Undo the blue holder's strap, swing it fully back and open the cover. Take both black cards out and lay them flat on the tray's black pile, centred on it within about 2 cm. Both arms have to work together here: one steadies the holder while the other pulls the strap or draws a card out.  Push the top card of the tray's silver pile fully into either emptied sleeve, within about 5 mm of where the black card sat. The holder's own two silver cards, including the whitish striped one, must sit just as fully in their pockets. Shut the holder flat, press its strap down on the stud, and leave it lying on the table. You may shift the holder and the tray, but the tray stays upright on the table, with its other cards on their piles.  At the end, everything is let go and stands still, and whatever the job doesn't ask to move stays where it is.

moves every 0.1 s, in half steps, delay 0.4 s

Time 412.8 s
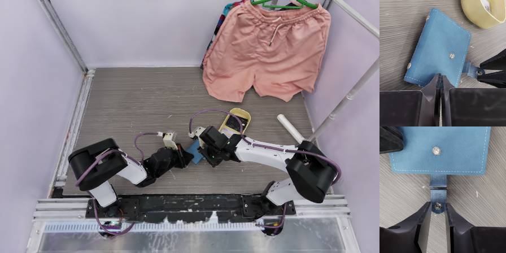C561 R518732341475593527568497574020 L499731347563539567572439467000

R455464528492498504490 L487524494496502509500
R454466529494498508490 L487524494496502509500
R452466533497498512490 L488524492496502509500
R448468535498498513490 L488526492495502511500
R449468533501498517490 L488526492495502511500
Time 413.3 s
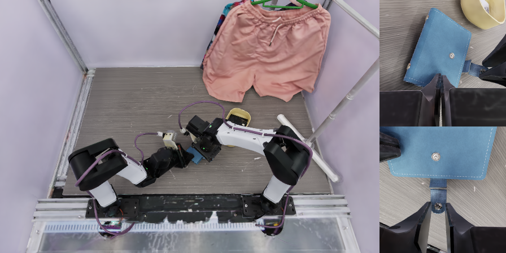C561 R517730342490599514567496574020 L499731347563539567572439467000

R450470532506498521490 L488526492495502511500
R452472528508498524490 L487526491493502510500
R452474528508498524490 L487526491493502510500
R452474528508498524490 L487526491493502510500
R452474528508498524490 L487526491493502510500
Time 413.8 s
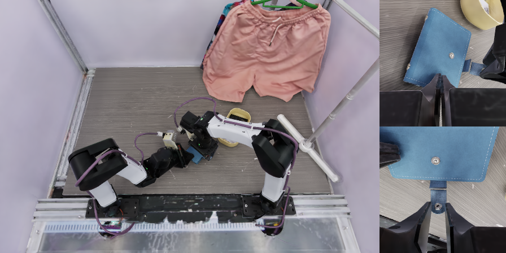C561 R517729343499600507567496574020 L499731347563539567572439467000

R455476528508498524490 L487526491495502511500
R459480526507498522490 L487526491493502510500
R463484519507496519490 L487528491493502510500
R467488514508496517490 L488528489493502510500
R469492511506496516490 L488528489493504510500
R473494504504496512490 L489528488493504510500
